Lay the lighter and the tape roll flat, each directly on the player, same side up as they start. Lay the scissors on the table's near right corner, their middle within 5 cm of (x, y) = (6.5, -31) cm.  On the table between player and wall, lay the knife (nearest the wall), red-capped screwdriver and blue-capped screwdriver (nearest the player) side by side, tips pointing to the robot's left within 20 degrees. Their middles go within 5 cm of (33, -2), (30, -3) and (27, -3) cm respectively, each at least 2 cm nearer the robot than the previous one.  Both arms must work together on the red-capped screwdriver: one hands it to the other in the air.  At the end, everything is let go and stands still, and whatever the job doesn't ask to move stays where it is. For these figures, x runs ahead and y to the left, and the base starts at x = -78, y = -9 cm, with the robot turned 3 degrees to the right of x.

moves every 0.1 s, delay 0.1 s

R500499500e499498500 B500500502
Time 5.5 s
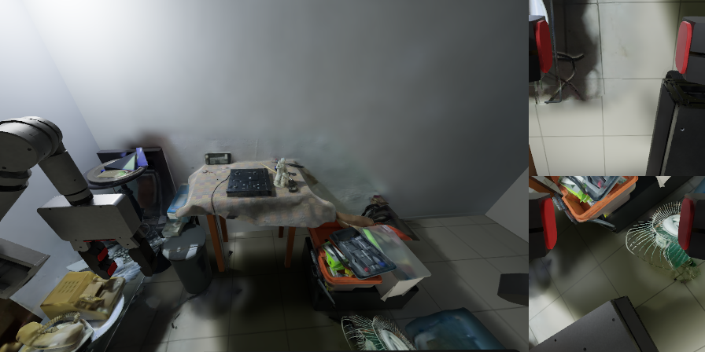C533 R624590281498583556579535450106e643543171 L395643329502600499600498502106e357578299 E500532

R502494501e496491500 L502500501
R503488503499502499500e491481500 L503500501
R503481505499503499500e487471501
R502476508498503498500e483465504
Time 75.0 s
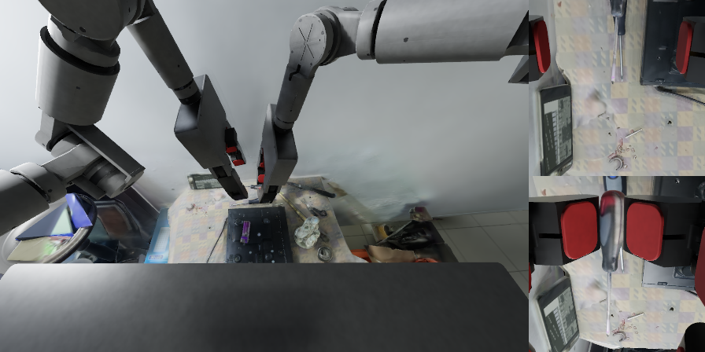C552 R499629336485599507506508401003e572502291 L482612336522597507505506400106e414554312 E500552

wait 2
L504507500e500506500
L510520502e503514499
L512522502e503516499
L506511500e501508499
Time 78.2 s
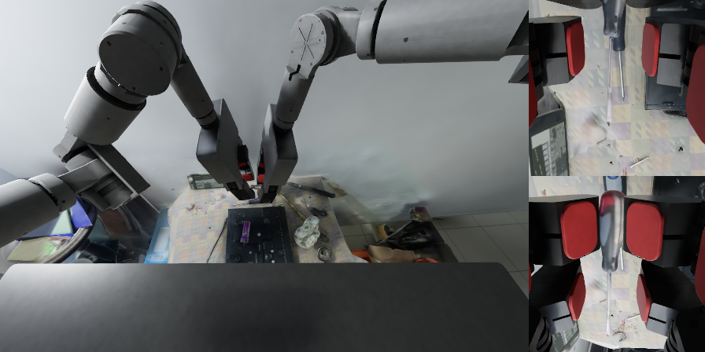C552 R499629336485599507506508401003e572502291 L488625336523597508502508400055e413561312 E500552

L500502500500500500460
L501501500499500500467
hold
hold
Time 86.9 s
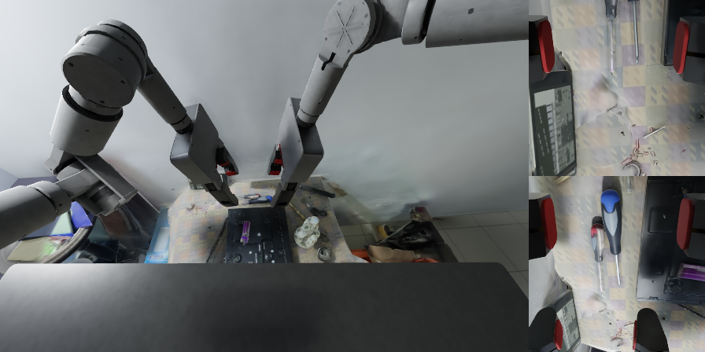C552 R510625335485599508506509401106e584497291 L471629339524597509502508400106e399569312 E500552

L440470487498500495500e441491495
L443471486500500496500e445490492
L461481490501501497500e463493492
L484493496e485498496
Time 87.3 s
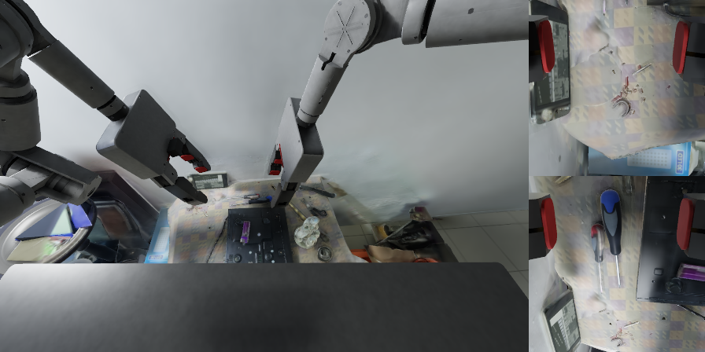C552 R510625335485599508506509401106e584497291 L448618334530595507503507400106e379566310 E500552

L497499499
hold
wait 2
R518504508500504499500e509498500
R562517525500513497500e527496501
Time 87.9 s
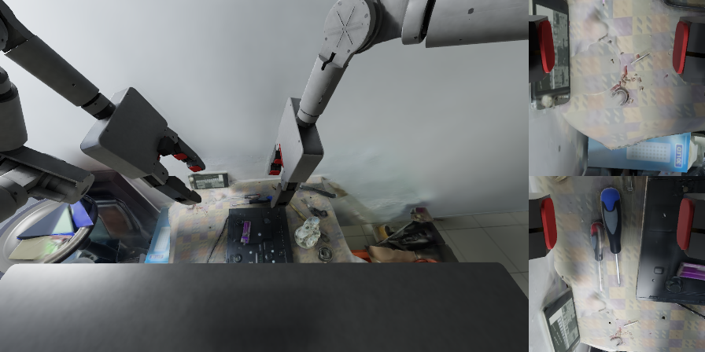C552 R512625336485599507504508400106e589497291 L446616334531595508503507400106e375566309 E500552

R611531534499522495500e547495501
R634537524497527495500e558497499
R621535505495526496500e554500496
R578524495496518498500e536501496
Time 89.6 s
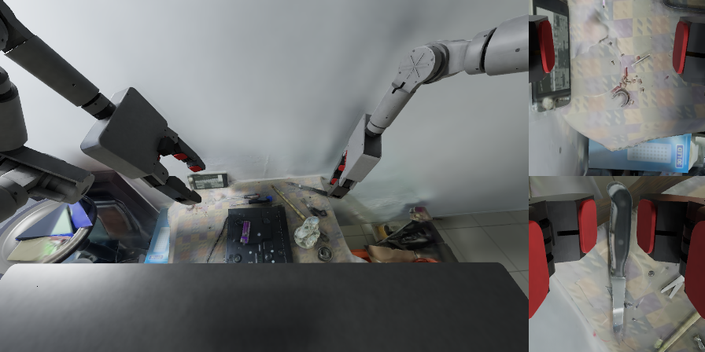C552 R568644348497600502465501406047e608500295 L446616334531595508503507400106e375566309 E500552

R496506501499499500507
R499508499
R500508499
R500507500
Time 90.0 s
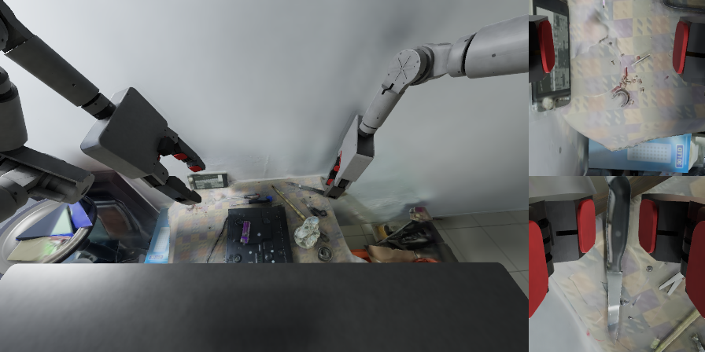C552 R566647347497600501467500406043e605503297 L446616334531595508503507400106e375566309 E500552

R500507500500500500508
R500504500
R500504500
R500504500
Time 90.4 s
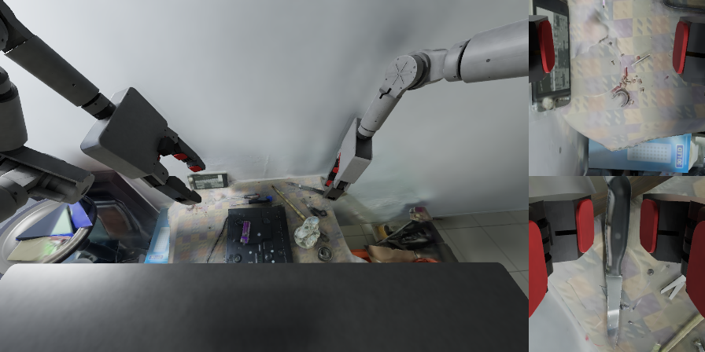C552 R566649347497600501467500406042e605504298 L446616334531595508503507400106e375566309 E500552

R501504499500500500508
R500504499
R500504500
R500504500
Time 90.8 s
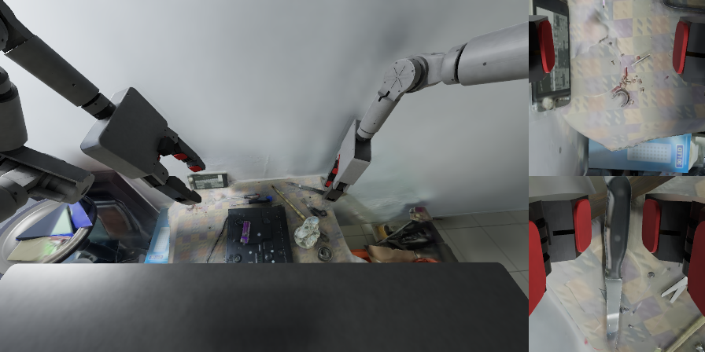C552 R566650347497600501467499406044e605504298 L446616334531595508503507400106e375566309 E500552

R500504500500500500505
R500503500500500500507
R500502499
R500502499
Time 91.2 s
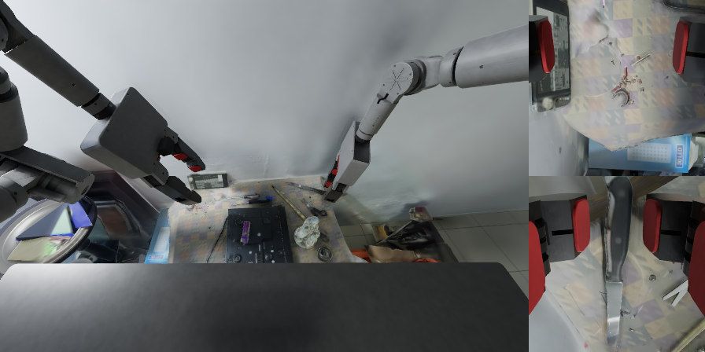C552 R566652347497600501467500406048e605505299 L446616334531595508503507400106e375566309 E500552

R500503500
R500502500500500500508
R500502499500500500506
R500502500
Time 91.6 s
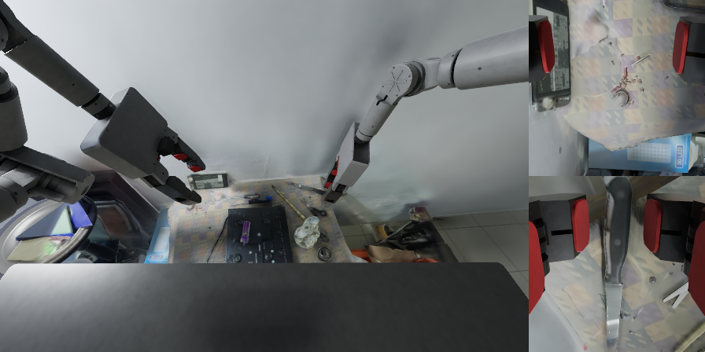C552 R566652347497600501467500406052e605505299 L446616334531595508503507400106e375566309 E500552

R500503500
R501502499500500500505
R501502499500500500507
R500502499
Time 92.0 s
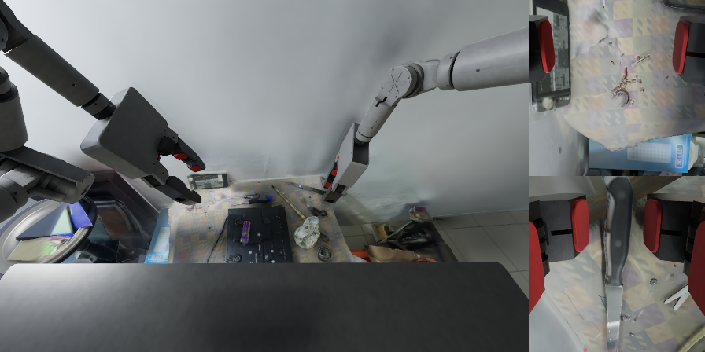C552 R566653347497600501467500406054e605505299 L446616334531595508503507400106e375566309 E500552

R500502500
R500502500
hold
hold
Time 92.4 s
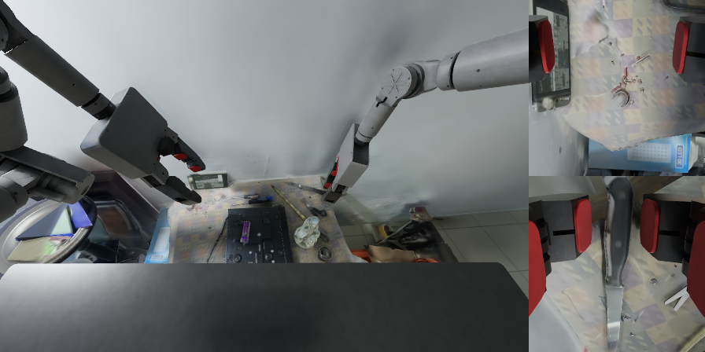C552 R566653347496600501466500406050e606506299 L446616334531595508503507400106e375566309 E500552

hold
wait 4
R500501499500503500495
R501500498500506500495
R501501500500504500493
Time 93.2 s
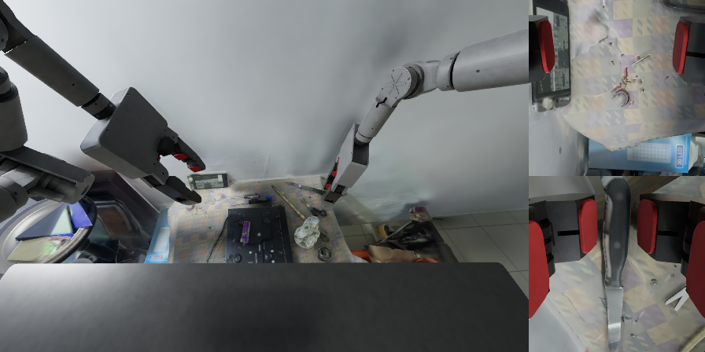C552 R566654347496600501462499407041e605505299 L446616334531595508503507400106e375566309 E500552

R500502500500501500494
R500503499500500500496
R500503500
R500501500500500500495
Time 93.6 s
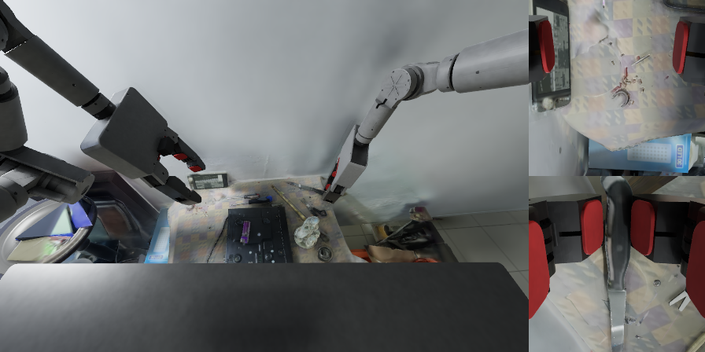C552 R566654347496600501461499408026e605506299 L446616334531595508503507400106e375566309 E500552

R500500500500500500493
R500501500500500500496
R500501500500500500495
R500501499500500500496
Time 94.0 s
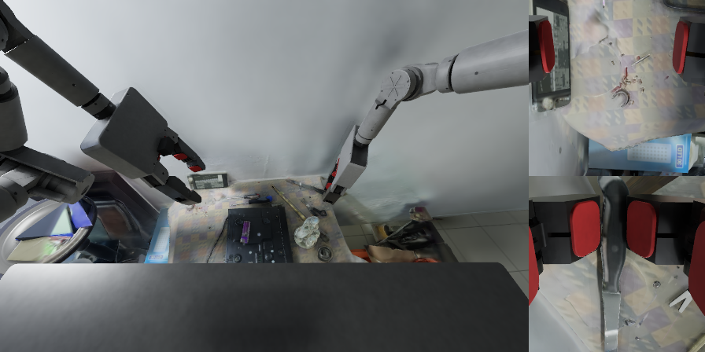C552 R566655347496600501461499408005e605506300 L446616334531595508503507400106e375566309 E500552

hold
hold
R500500500500500500507
hold
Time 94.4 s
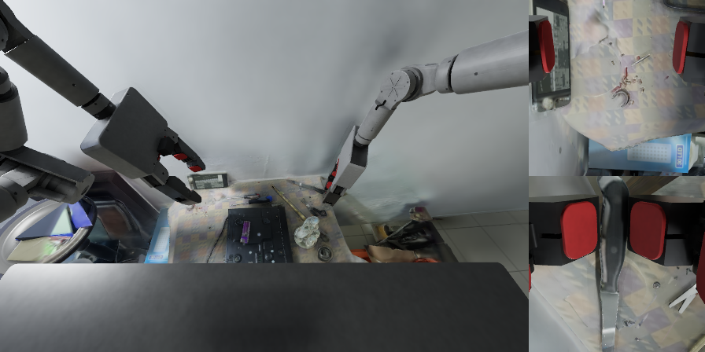C552 R566655347496600501461499408003e605506299 L446616334531595508503507400106e375566309 E500552

hold
R500500500500500500490
hold
R500499500
hold
R500494500
R500488499
R500486499
R501488500
R500487499500499500498
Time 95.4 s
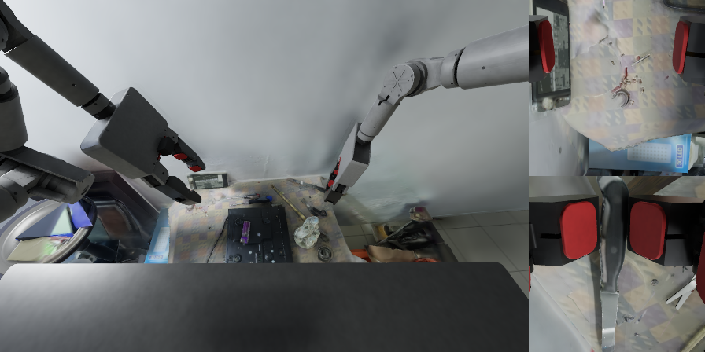C552 R567651346497600501461500408003e605504298 L446616334531595508503507400106e375566309 E500552

R500486498501497500498
R500486499502497500498
R500486499502497500498
R500491499
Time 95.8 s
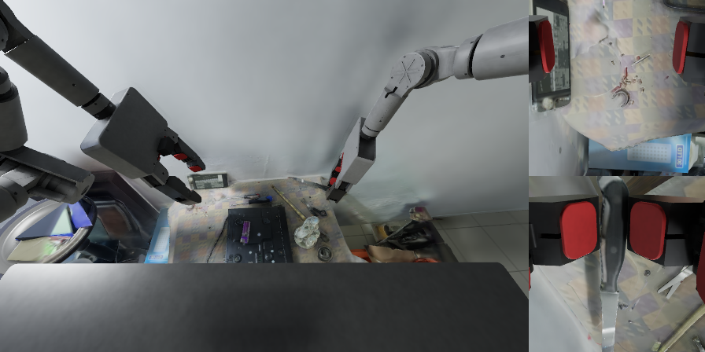C552 R567645346497600502465501406003e607500295 L446616334531595508503507400106e375566309 E500552

R500491499501498500498
R500487498502498500498
R500485498502498500498
R500486499502497500498
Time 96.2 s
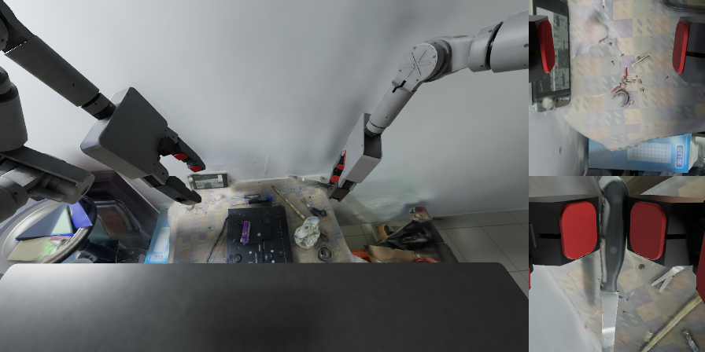C552 R567640344497600504467503405003e608497292 L446616334531595508503507400106e375566309 E500552

R500492499
R500497500
hold
hold
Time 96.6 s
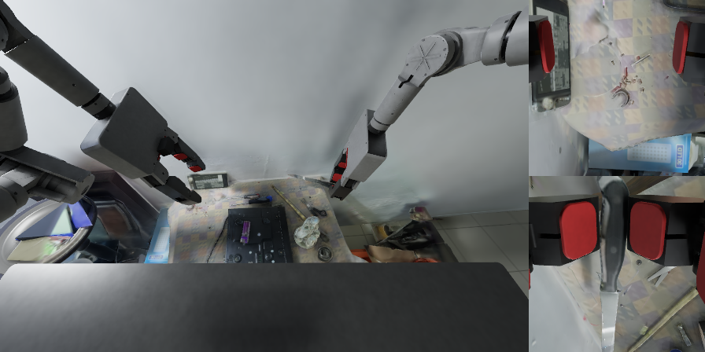C552 R567638344497600505469504405003e608495290 L446616334531595508503507400106e375566309 E500552

hold
R494500500501498500498
R488500500502497500498
R486500500502497500498
R486500501502496500498
R486500501502496500498
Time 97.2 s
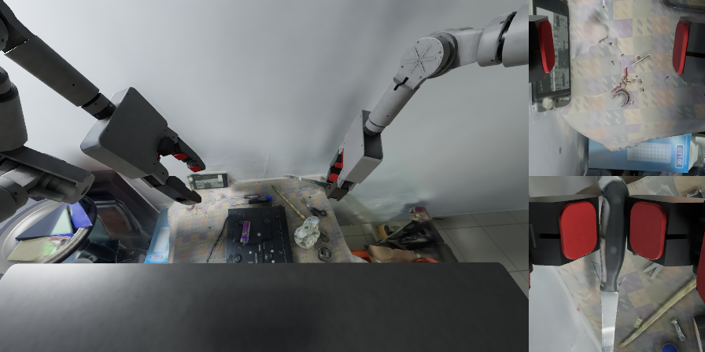C552 R562638345496600508474507404003e606494290 L446616334531595508503507400106e375566309 E500552

R486500500502496499498
R488500500502497499498
R488500500502497500498
R487500500502497500498
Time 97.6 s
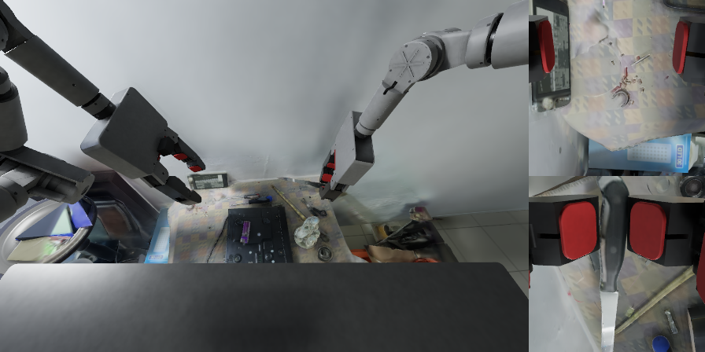C552 R556638344497599510479510403003e602494289 L446616334531595508503507400106e375566309 E500552

R486501500502496500498
R486501500502496500498
R486500501502497500498
R486500500502496500498
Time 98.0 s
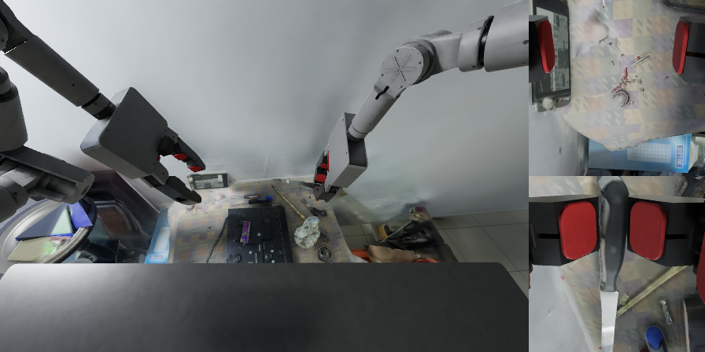C552 R551639345496599513484512402003e599493289 L446616334531595508503507400106e375566309 E500552

R488500500502497500498
R488500500502497499498
R486500501503496499498
R486501500503496500498
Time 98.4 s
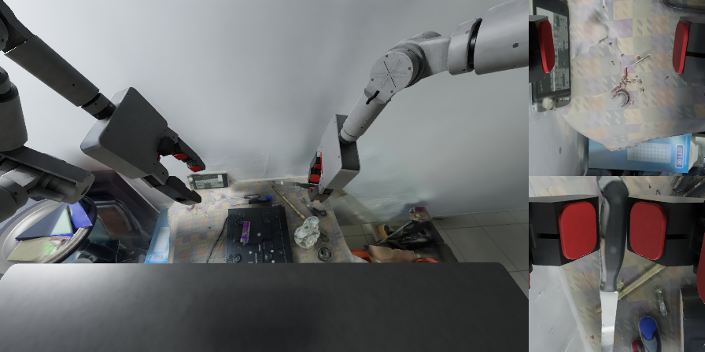C552 R545639345496599516490516402003e595493288 L446616334531595508503507400106e375566309 E500552

R486500501502497500498
R486500500502497500498
R486500500502496500498
R488500500502496500498
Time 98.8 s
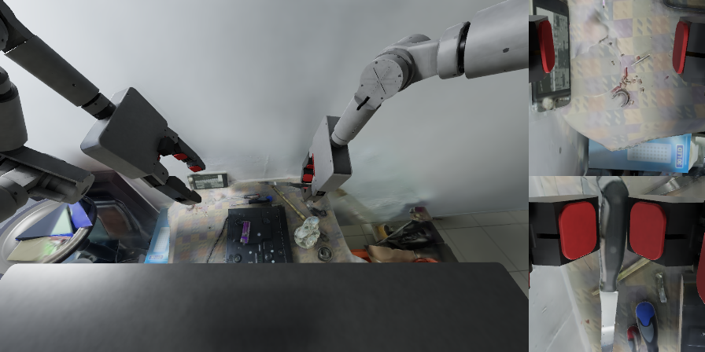C552 R539639345495598519495519402003e591493287 L446616334531595508503507400106e375566309 E500552

R488501500
R487501502
R486501502501499499498
R486502501
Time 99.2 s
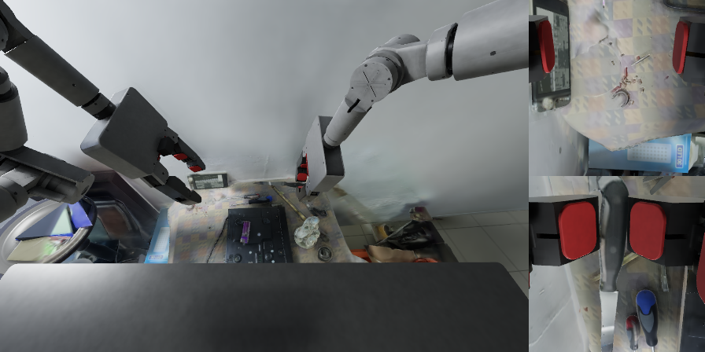C552 R534639346495597522498522402003e587493287 L446616334531595508503507400106e375566309 E500552

R486501501501498500498
R486501501
R491501501
R491501501
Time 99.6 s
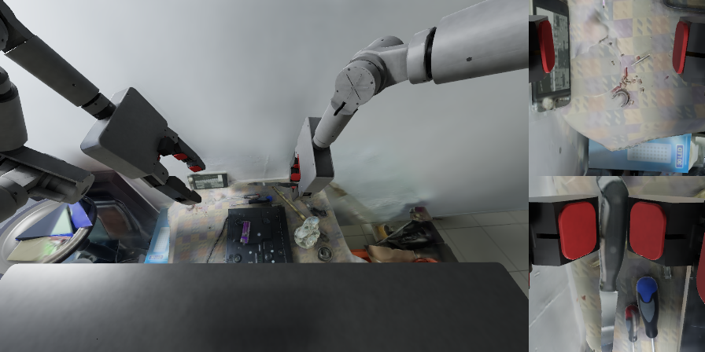C552 R529639347495597523500523403003e583494287 L446616334531595508503507400106e375566309 E500552

R487501502501499500498
R486502501
R487502501500498500498
R486501502
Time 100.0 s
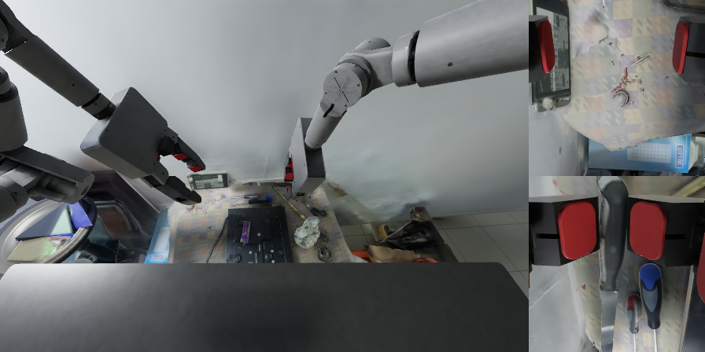C552 R523640348494597524501524403003e579496288 L446616334531595508503507400106e375566309 E500552

R486501501501499500498
R491501500
R491501501501499500498e497506505
R487501502e495508506
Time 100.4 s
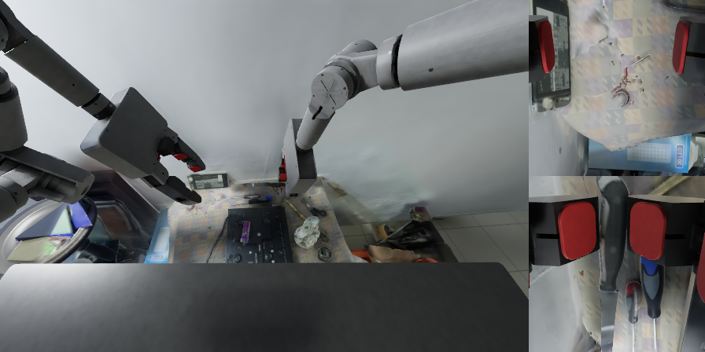C552 R518640348494597524503524403003e575498288 L446616334531595508503507400106e375566309 E500552

R486502502500498499498
R487502501
R488502500501499500498
R489501501
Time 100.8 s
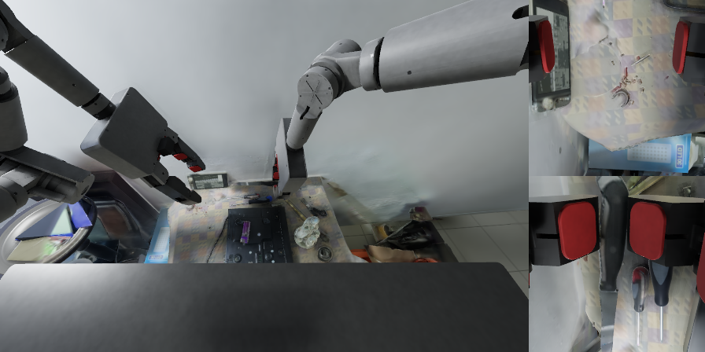C552 R513641349494597525505525403003e572501290 L446616334531595508503507400106e375566309 E500552

R490500501
R491501501500499500498
R491501500e499506505
R492501500501499500498e499506505
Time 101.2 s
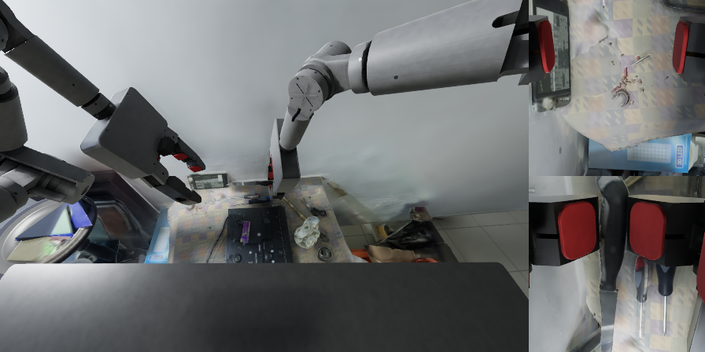C552 R508641349493596525506526404003e570502290 L446616334531595508503507400106e375566309 E500552

R494501501
R494500501
R494501500
R495501500
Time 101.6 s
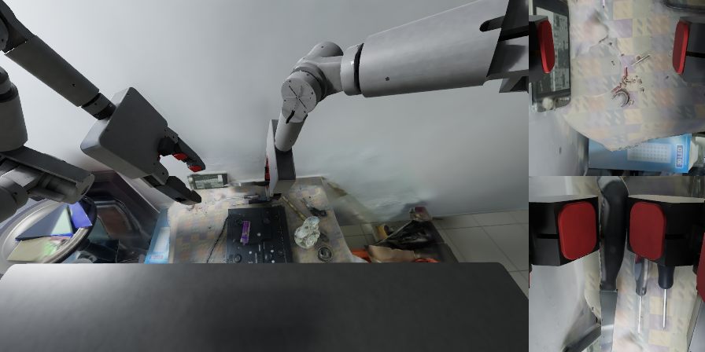C552 R506641350493596526506527404003e569504291 L446616334531595508503507400106e375566309 E500552

R496500501500499500498
R496500501
R497500500
R497501500e502505505
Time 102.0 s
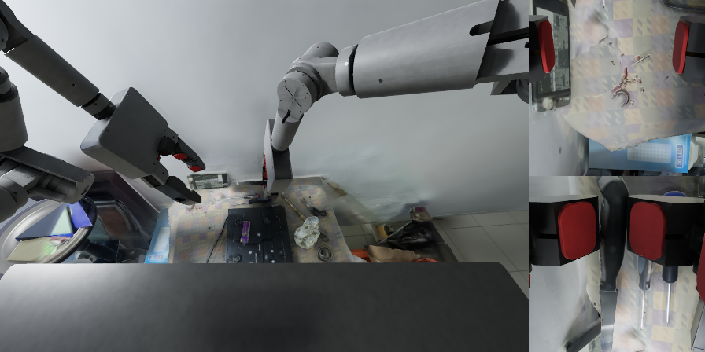C552 R504642350493596527507527404003e568505291 L446616334531595508503507400106e375566309 E500552

R497501500e502505506
R498500500
R498500500
R498500500501499500498
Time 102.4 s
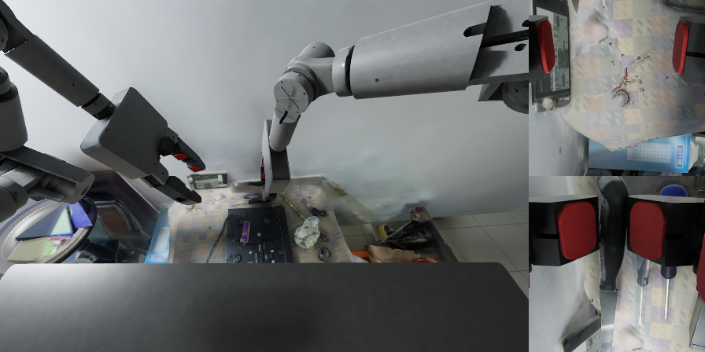C552 R503642350493596526507527404003e568507292 L446616334531595508503507400106e375566309 E500552

R498500500
R497500501
R497500501
R498500500e501505505
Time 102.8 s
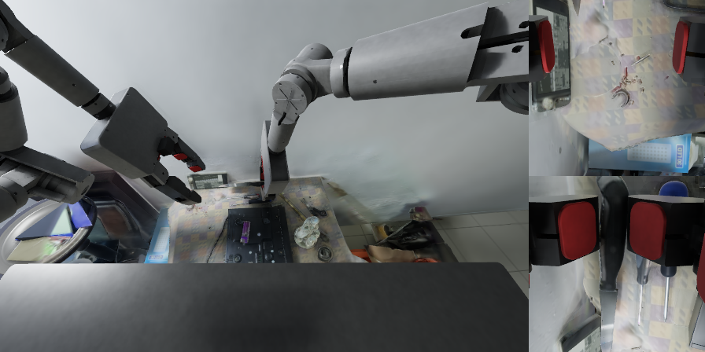C552 R502642350492596527508528404003e567507292 L446616334531595508503507400106e375566309 E500552

R498500500e501505505
R498500500
R498500501
R498501500
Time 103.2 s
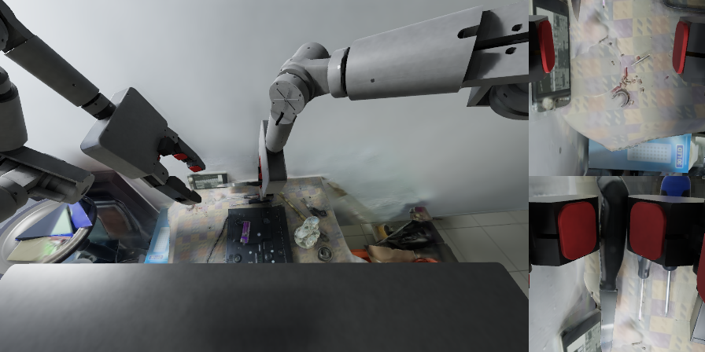C552 R500642350492596527508528404003e567508293 L446616334531595508503507400106e375566309 E500552

hold
hold
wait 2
R502505501
R504511501500499499498
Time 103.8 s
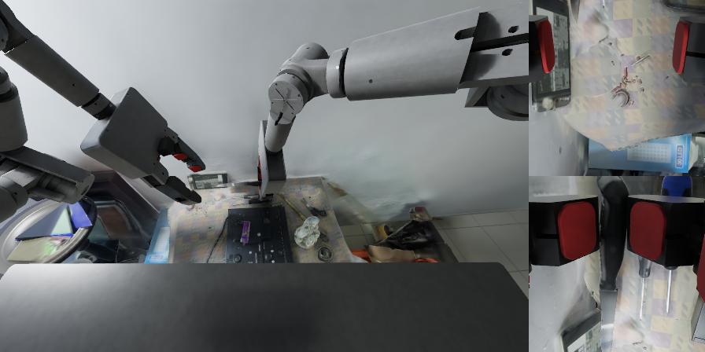C552 R500643350492596527508527404003e567509294 L446616334531595508503507400106e375566309 E500552

R504513501
R502509501
R500506500
R500503502500500500514
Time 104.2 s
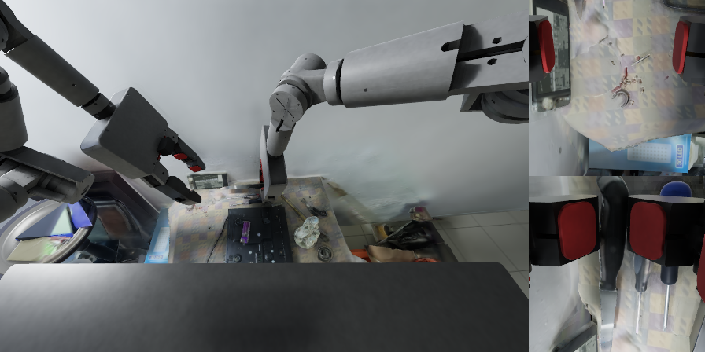C552 R501646350493596527509527404003e567510295 L446616334531595508503507400106e375566309 E500552

R500502504500500500505
R499502505
R499503505500500500505
R500505504
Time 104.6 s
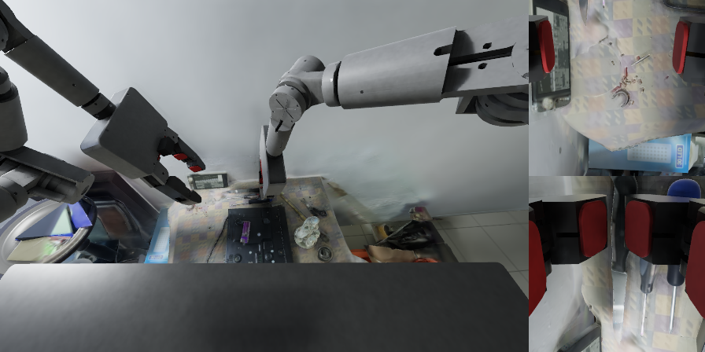C552 R501647352492596527509527404009e566512295 L446616334531595508503507400106e375566309 E500552

R500506504e503508507
R500502503500500500528e504506506
R500499501500500500527
R500498500500500500505
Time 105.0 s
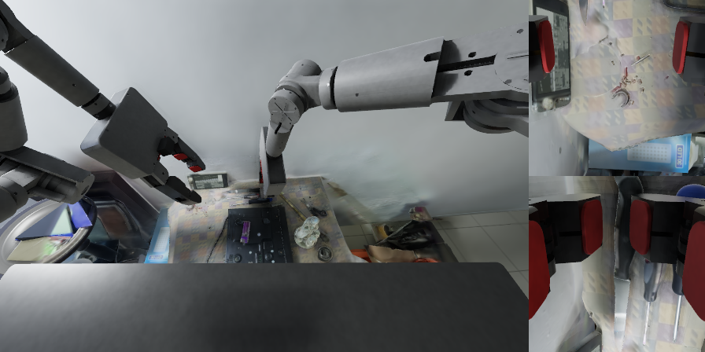C552 R501649353493596527510527404014e567514297 L446616334531595508503507400106e375566309 E500552

R500497500500500500510
R500496500
R500495500
R500491499500500500515
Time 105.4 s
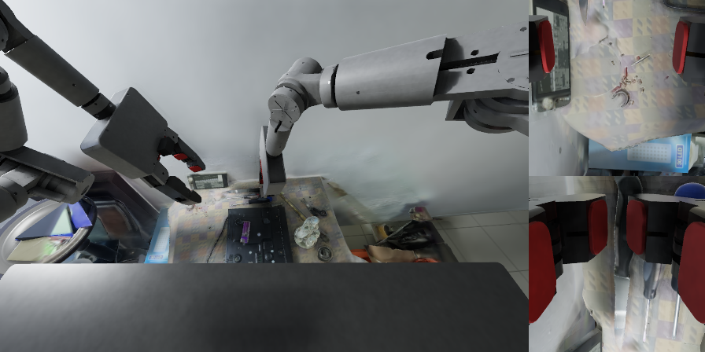C552 R501648353493596527509527404025e567513297 L446616334531595508503507400106e375566309 E500552

R500487498500500500517
R500486497
R500487497
R501489495500500500513
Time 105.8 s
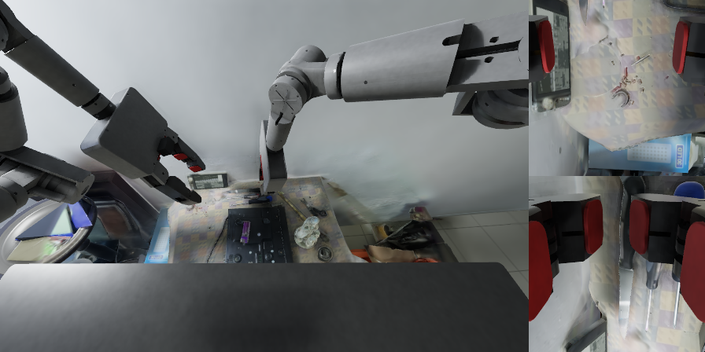C552 R501643353493596527509528404038e568511296 L446616334531595508503507400106e375566309 E500552

R503490492500500500509
R505490491
R505490491e509491498
R504490491500500500508e508492498
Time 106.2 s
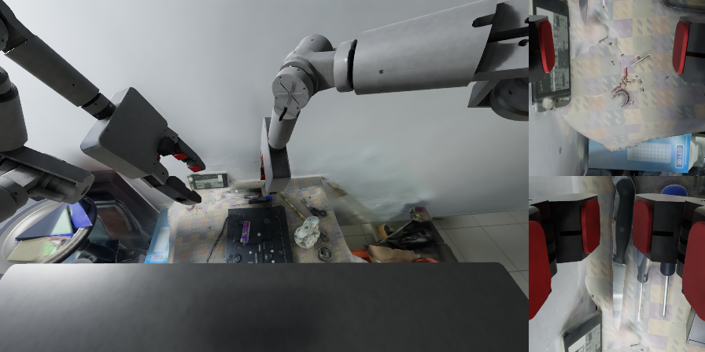C552 R503639349493596527510527404042e570507294 L446616334531595508503507400106e375566309 E500552

R504490491
R504493494
R501492497500500500540
R500490500500500500540
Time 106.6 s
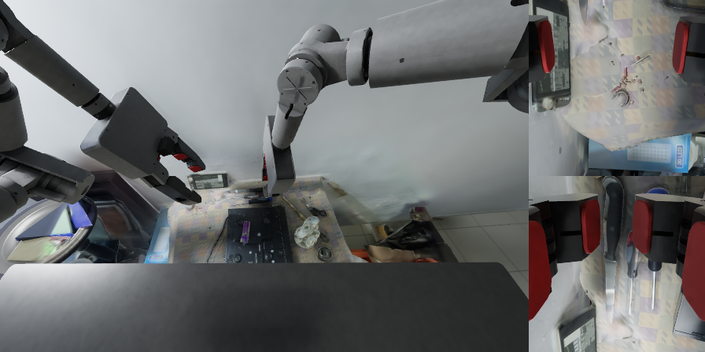C552 R504635346493596527510527404075e572504293 L446616334531595508503507400106e375566309 E500552

R500494500500500500532
R500499500500500500529
R500500500500500500507
hold
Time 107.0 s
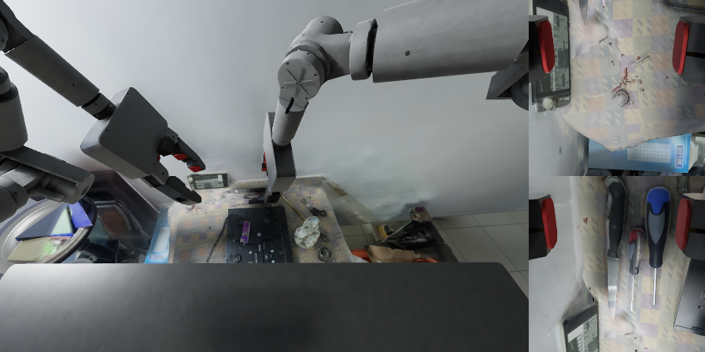C552 R504633346493596527509527404106e573502292 L446616334531595508503507400106e375566309 E500552

hold
R511498499500500499500e505495498
R540493496501500495500e517484493
R571487490501499490500e528473485
R591483482500500488500e536467478
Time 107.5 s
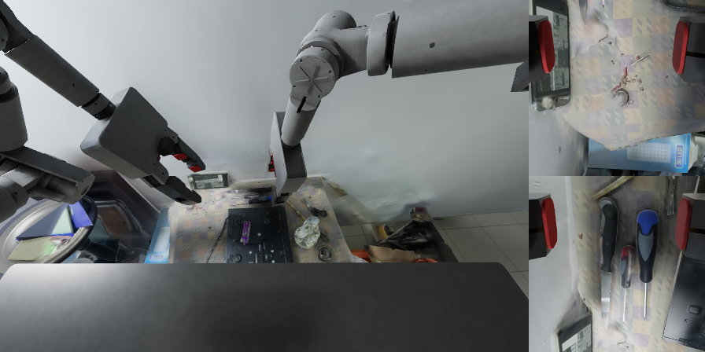C552 R515631343497596527512527404106e578498290 L446616334531595508503507400106e375566309 E500552

R591482475499501489500e539467473
R575484473499501491500e533474474
R547490480499500495500e522484481
R518496492e509494492
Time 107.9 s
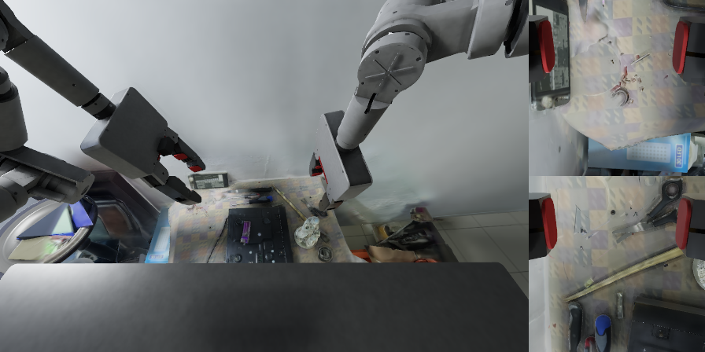C552 R551625334513596526515524404106e591487281 L446616334531595508503507400106e376566309 E500552

R503498499
hold
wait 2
R501504495499501500500e500499499
R506513480496502502500e506497496
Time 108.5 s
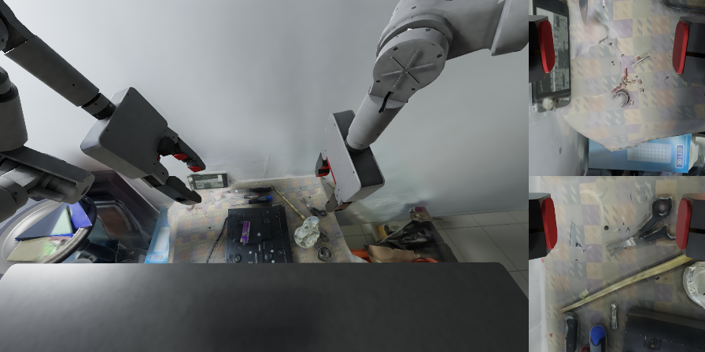C552 R553625332513596525515523404106e595485278 L446616334531595508503507400106e375566309 E500552

R511523460493503506500e517493490
R514529444490506508500e524492486
R510529434489509511500e526492485
R503524432489511512500e527493483
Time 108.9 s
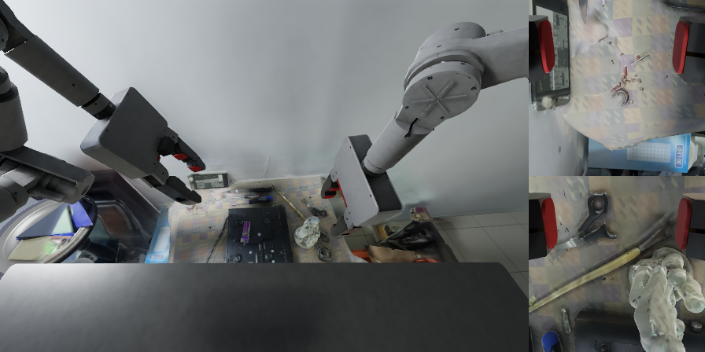C552 R558636309504599510505510401106e602482274 L446616334531595508503507400106e376566309 E500552

R497517438490513512500e524495484
R493510451492511510500e520497487
R493504471495507507500e512498492
R497501490499503503500e505499496
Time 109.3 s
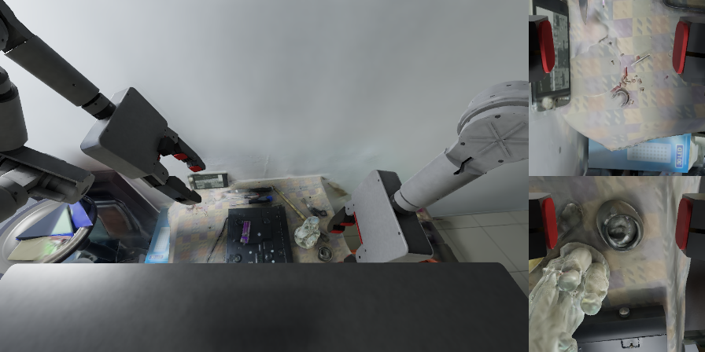C552 R557641287491600498489497401106e610481269 L446616334531595508503507400106e376566309 E500552

hold
hold
hold
hold
